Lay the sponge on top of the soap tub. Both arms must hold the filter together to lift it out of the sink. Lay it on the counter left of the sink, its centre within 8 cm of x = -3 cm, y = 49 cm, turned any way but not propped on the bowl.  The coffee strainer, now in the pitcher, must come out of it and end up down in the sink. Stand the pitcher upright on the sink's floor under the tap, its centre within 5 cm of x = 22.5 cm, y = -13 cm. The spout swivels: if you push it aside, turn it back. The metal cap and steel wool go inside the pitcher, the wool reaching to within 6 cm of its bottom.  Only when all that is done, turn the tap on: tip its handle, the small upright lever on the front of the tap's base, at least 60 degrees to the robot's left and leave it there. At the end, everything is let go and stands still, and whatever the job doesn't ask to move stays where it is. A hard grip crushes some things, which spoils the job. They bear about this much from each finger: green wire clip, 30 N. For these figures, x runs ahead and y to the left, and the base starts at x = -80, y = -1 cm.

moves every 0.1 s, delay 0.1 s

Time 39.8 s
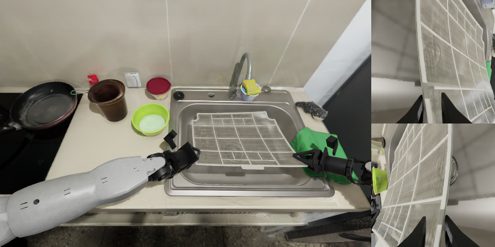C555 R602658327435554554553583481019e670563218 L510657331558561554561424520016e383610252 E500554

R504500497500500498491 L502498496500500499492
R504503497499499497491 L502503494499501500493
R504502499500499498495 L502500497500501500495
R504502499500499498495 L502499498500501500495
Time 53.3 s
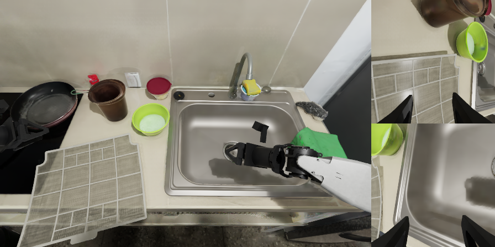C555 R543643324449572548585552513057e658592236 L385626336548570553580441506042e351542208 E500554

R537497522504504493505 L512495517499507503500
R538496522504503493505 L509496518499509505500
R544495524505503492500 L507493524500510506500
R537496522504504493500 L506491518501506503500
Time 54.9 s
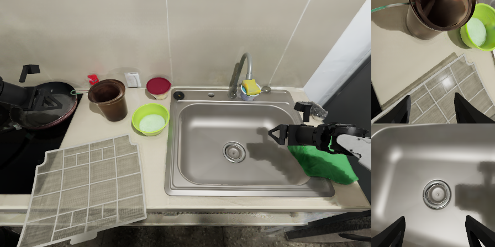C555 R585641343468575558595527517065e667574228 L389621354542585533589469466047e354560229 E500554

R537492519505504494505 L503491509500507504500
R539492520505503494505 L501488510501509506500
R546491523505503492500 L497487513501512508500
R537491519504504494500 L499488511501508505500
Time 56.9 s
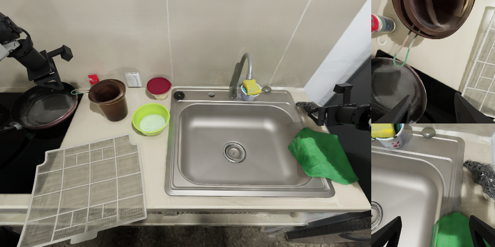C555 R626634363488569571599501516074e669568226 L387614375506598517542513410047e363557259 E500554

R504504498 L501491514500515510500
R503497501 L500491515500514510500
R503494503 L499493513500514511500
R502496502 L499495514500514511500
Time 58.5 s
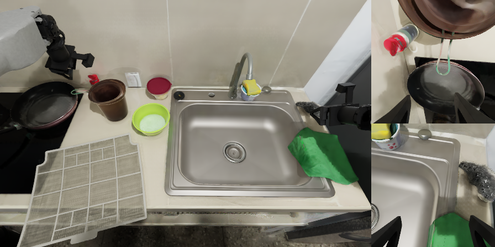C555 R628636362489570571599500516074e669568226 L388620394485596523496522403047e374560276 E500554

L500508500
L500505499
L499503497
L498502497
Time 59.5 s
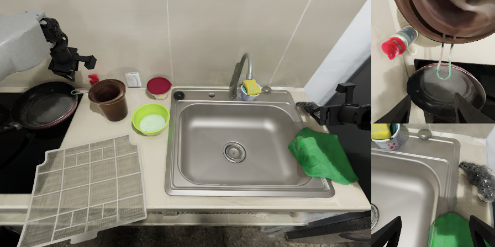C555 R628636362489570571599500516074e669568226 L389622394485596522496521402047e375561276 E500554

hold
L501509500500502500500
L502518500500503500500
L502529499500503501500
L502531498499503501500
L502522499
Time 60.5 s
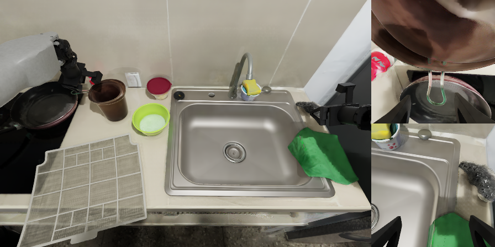C555 R628636362489570571599500516074e669568226 L389638393485596522492521402047e376566277 E500554

L501507501
L501506501
L500506501
L500506501
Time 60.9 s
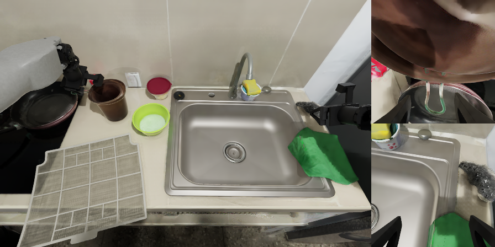C555 R628636362489570571599500516074e669568226 L389641393485596522492521403047e377568277 E500554

L501506501e502507500
L501505501e502507499
L501505500500501500495
L500502500500501500495
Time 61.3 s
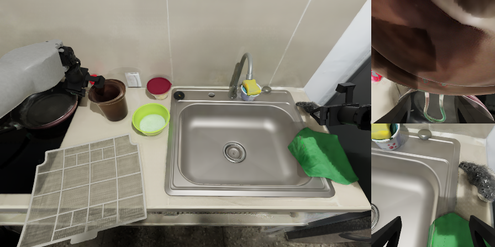C555 R628636362489570571599500516074e669568226 L390643394486596522492521403045e378569277 E500554

L499499501500500500490
L499498500500500500490
L499498501500500500490
L500498501500500500490
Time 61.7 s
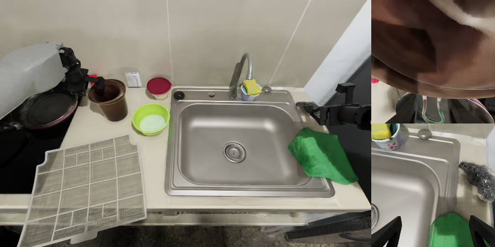C555 R628636362489570571599500516074e669568226 L389644393486597522491521403029e378570277 E500554

L500498501500500500490
L500499500500500500490
L500499500501500500495
L500499500500500500495
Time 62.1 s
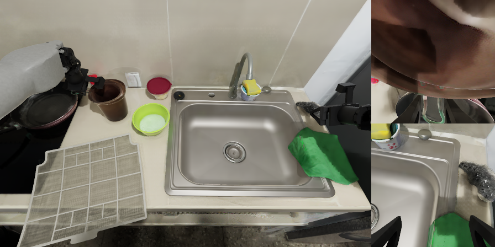C555 R628636362489570571599500516074e669568226 L389644394486597522491521403025e378570277 E500554

L499499500500500500495
L500499500500500500505
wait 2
L500488500
L500477500
L500463501
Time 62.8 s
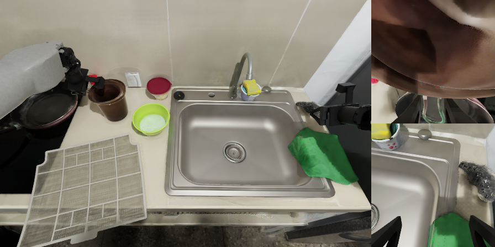C555 R628636362489570571599500516074e669568226 L390642393486597520491519402025e377568277 E500554

L500451504
L497440504
L497435503
L501433502
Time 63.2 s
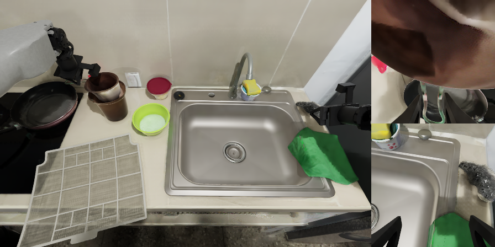C555 R628636362489570571599500516074e669568226 L390623393486597520491519402025e375562276 E500554

L504434501
L517455494503501498500e495491494
L527475489503500497500e493498491
L532494481501500497500
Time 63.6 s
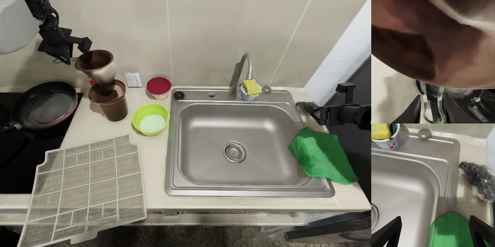C555 R628636362489570571599500516074e669568226 L396601393488596526491525403025e373557275 E500554

L518504486
L520502488500501498500
L524502486501500497500
L532502482501500496500
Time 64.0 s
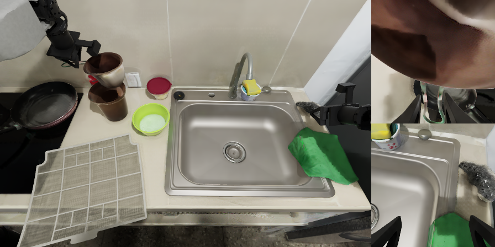C555 R628636362489570571599500516074e669568226 L405603386491596524492524403025e372558273 E500554

L524502487500500497500
L523502488501500497500
L529502487502500496500
L533503483501500496500
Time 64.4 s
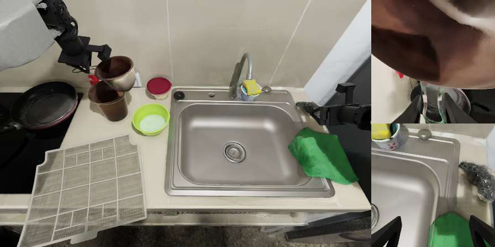C555 R628636362489570571599500516074e669568226 L416605381495596526493526404025e370559270 E500554

L523503487
L523502488501500497500
L529501486502500496500
L532503482501500496500
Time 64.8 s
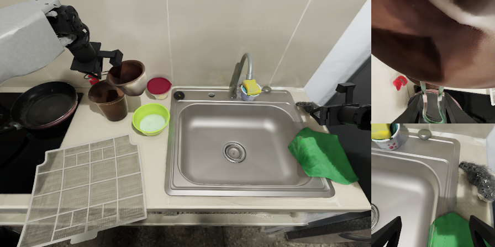C555 R628636362489570571599500516074e669568226 L427606376499596528495528404025e370560269 E500554

L524503486
L523503488501500498500
L529502487502500497500
L534503483502501496500
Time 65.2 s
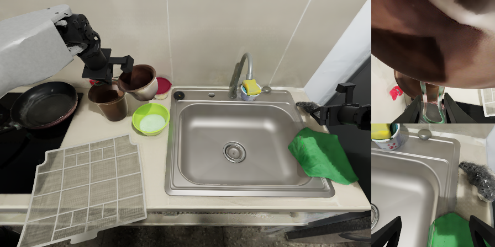C555 R628636362489570571599500516074e669568226 L436608370502596529497529404025e369562268 E500554

L525503486500501497500
L523505488500500497500
L528505488501500496500e504512502
L534508484501500496500e505515503
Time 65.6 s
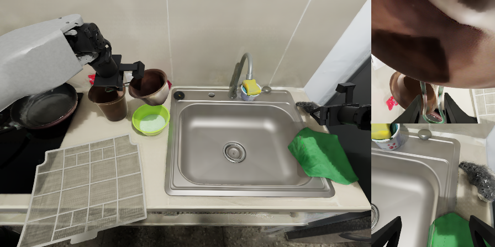C555 R628636362489570571599500516074e669568226 L446609365507595531499531405025e370564269 E500554

L528510485
L526512487500501498500
L529512488501500497500
L533514486501500496500
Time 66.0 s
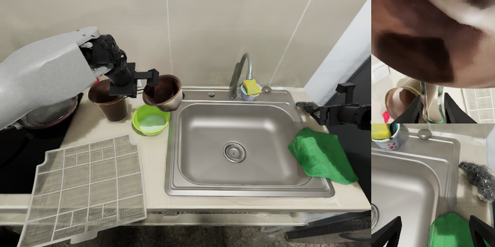C555 R628636362489570571599500516074e669568226 L457613360510594533500533406025e372569270 E500554

L525510488500501497500
L526511489500502497500
L527514490501500496500
L532517488501500496500
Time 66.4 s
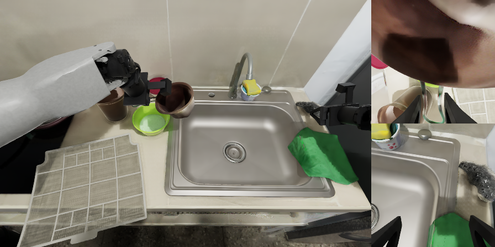C555 R628636362489570571599500516074e669568226 L467618357514593535501535406025e375574271 E500554

L524516488
L525516490500501497500
L526518492501500497500e511523502
L530523489500500496500
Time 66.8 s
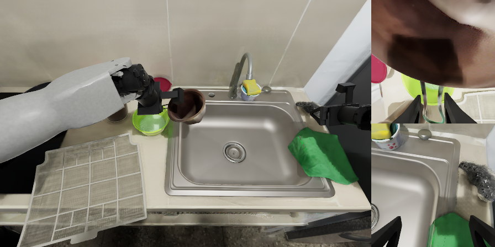C555 R628636362489570571599500516074e669568226 L477624353518592536503536407025e378581273 E500554

L522520489
L524518489500501497500
L526520491501501497500
L529524491501500497500
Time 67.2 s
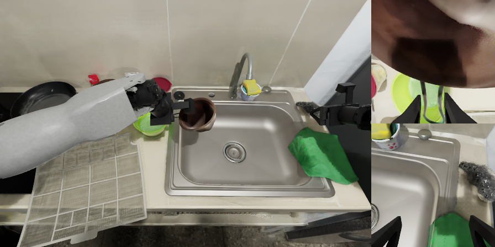C555 R628636362489570571599500516074e669568226 L486632351523590537503538407025e383591272 E500554

L522521489
L527524487499499497500e536565479
L531527489500499496500e537562478
L537534485500499495500e538557478
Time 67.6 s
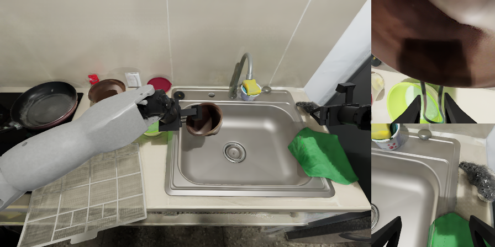C555 R628636362489570571599500516074e669568226 L493636349525589539504539408025e391606268 E500554

L533532485499500496500e532546481
L533533484499500496500e530540482
L532531485499500496500
L529527489500500496500
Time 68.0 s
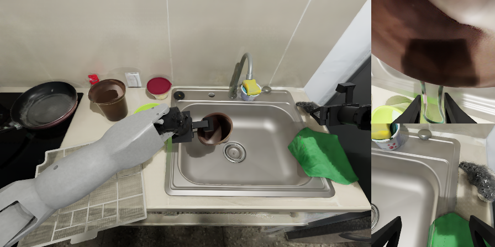C555 R628636362489570571599500516074e669568226 L505649343529588538506538408025e401620262 E500554

L519516496
L515521496500500498500e520521484
L513527496e522525479
L516537493500500498500
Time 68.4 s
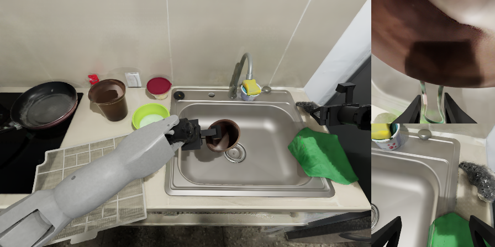C555 R628636362489570571599500516074e669568226 L509656345529585543509542410025e408628257 E500554

L518529488498502497500
L510526493
L504529499
L501535501e518517478
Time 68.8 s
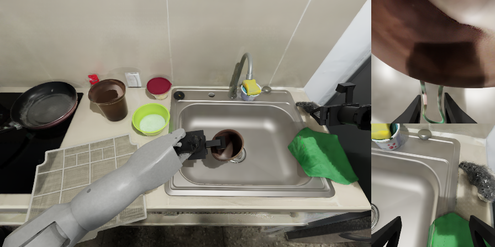C555 R628636362489570571599500516074e669568226 L516668341534585541508541409025e415635250 E500554

L501528497e518516479
L505530493
L507531494
L503530500
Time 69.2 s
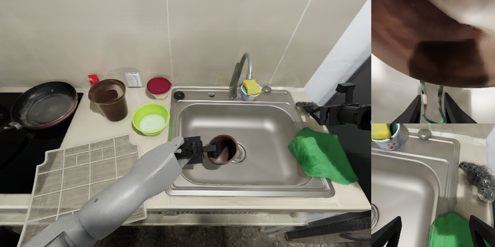C555 R628636362489570571599500516074e669568226 L515680341533585541507541409025e419640243 E500554

L500524499e512508488
L501518498e512507488
L503515499
L503514498
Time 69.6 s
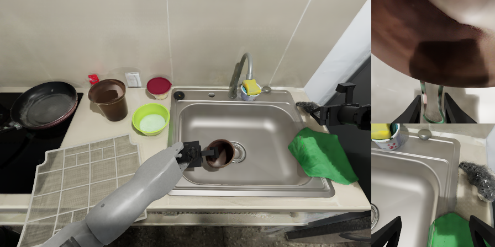C555 R628636362489570571599500516074e669568226 L514689341532586540508540409025e423642240 E500554

L502510499
L500509500
L501508500e508504493
L502507500e509504493
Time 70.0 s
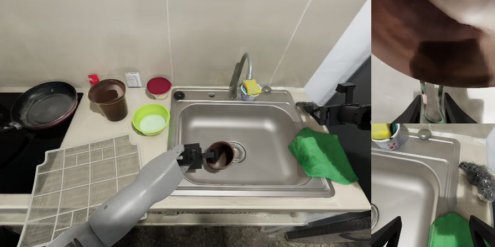C555 R628636362489570571599500516074e669568226 L514693341532586540508540409025e425643238 E500554

L503507498
L502507499
L500505500
L501503500
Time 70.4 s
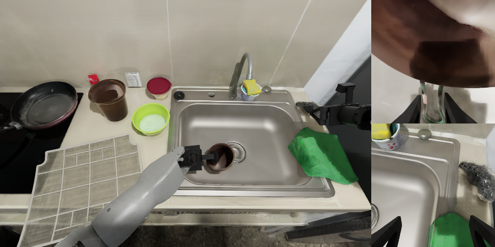C555 R628636362489570571599500516074e669568226 L514696341532586540508540409025e426644237 E500554

hold
L501499501
L501498501
L501498501
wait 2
L500488500500500500526
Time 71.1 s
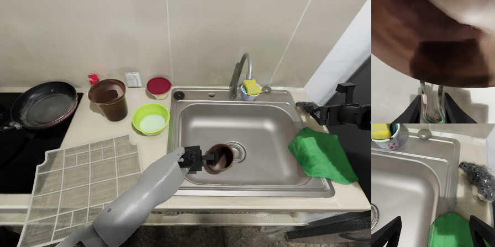C555 R628636362489570571599500516074e669568226 L515697341533586540508540409025e426644237 E500554

L499477499500500500526
L498458499500500500516
L498443501
L493437504e489492510
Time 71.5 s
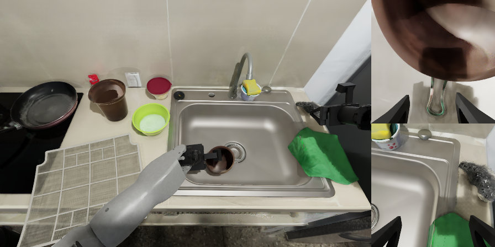C555 R628636362489570571599500516074e669568226 L516684339534586538508538408049e425643239 E500554

L492437504e491493510
L484441503
L478446501
L460454506
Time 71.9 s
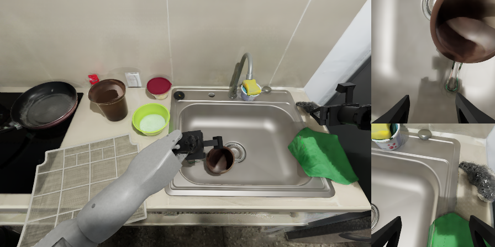C555 R628636362489570571599500516074e669568226 L512661339534586538507538408049e418639243 E500554

L450459511e473487497
L448465508e476489493
L452469504
L456470500
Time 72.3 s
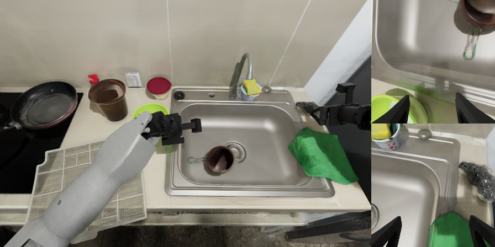C555 R628636362489570571599500516074e669568226 L491645345533585541509540409049e407634244 E500554

L452468504
L453473508e479487495
L461480506e485490495
L471485503
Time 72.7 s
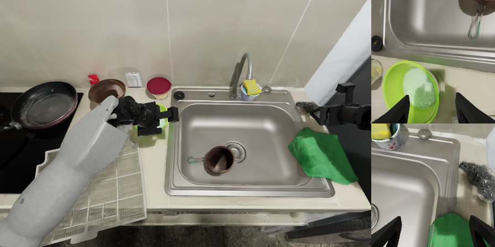C555 R627636362489570571599500516074e669568226 L472633348532585542509541409049e399629243 E500554

L483492499
L478491503499501499500
L470488506
L463487508499500500500
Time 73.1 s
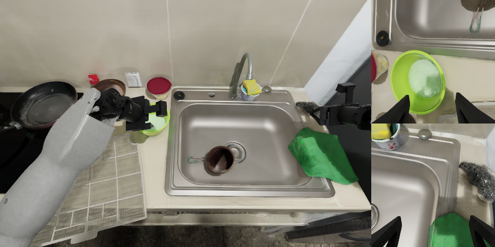C555 R628636362489570571599500516074e669568226 L465629349536584540508540409049e395626242 E500554

L474493505
L476495504498501500500
L472493507e482483500
L465492509498501499500e480480501
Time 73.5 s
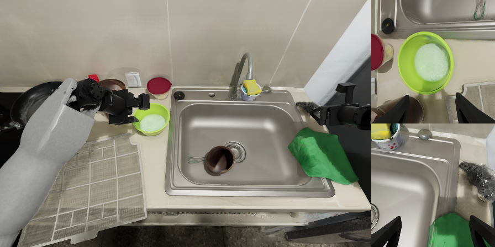C555 R628636362489570571599500516074e669568226 L455627351537585537506538408049e390622242 E500554

L470492508
L470491509499500501500
L470492509
L467491510498502498500
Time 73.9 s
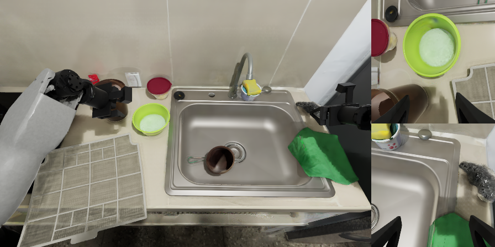C555 R628636362489570571599500516074e669568226 L443624355537586535505536407049e384616242 E500554

L474494508e486483501
L472492508e483480501
L467490509499501501500
L464491510498502500500
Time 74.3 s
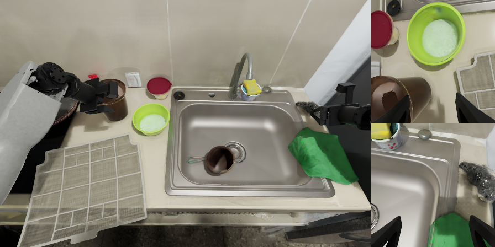C555 R628636362489570571599500516074e669568226 L432622358539586533503535406049e380612242 E500554

L472492509
L475492507499500499500e488483503
L471491508499501499500e487479504
L461489511498501500500
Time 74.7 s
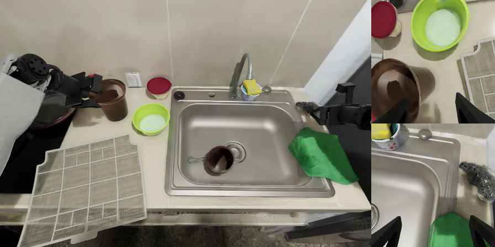C555 R628636362489570571599500516074e669568226 L422621361543585530502532405049e377607244 E500554

L469489510
L480497511500500499496
L485505512e496489507
L486510512498501499500e497489507
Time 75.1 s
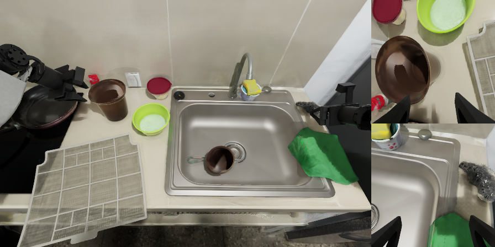C555 R628636362489570571599500516074e669568226 L411619367542585531502533406045e375603247 E500554

L485506509
L487498507
L495498506
L502504503
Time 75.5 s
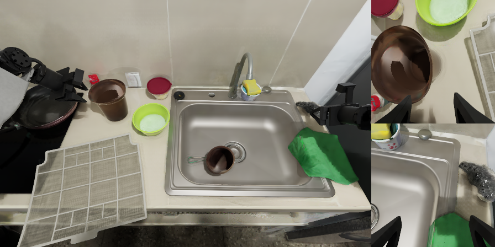C555 R628636362489570571599500516074e669568226 L408623369543586529501531405045e375601249 E500554

L503505502e498495501
L502506502e497494500
L501505502
L500503503
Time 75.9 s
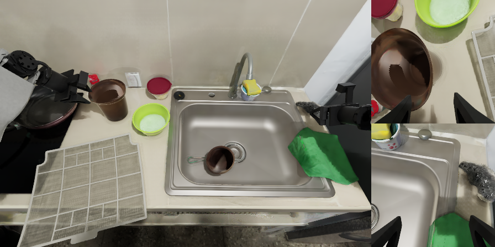C555 R628636362489570571599500516074e669568226 L410627370543586527501530405045e375601249 E500554

L501501503
hold
hold
hold
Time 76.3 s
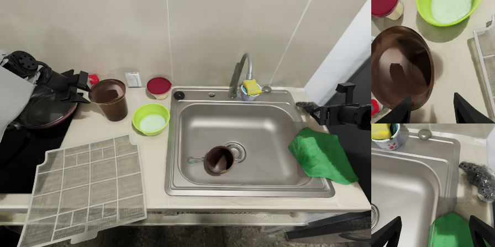C555 R628636362489570571599500516074e669568226 L409627370542586528501531405045e376602250 E500554

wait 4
L505508504
L510517507
L517526509
L519527508
L513518505
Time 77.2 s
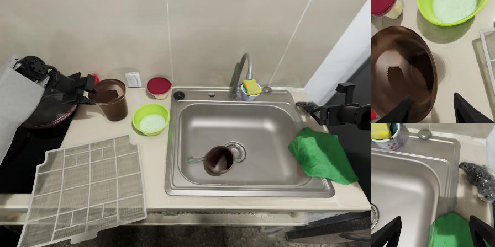C555 R628636362489570571599500516074e669568226 L414635374542586529501531405045e379604251 E500554

L509513505
L508512505
L505512505
L505508504
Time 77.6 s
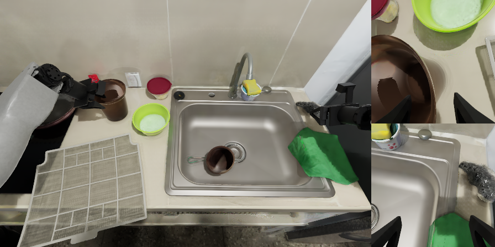C555 R628636362489570571599500516074e669568226 L417640375542586529502531405045e382608253 E500554

L505507503
L506506503
L505507502
L504507502
